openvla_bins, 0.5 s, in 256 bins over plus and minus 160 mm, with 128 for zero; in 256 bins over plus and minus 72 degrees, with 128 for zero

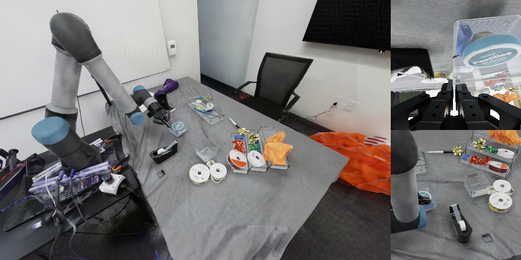R -157 -32 825, 66 74 -9, 70 -57 43, 3. Camera 627, -6 -74 -67

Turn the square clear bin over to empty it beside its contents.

128 129 128 128 128 128 1
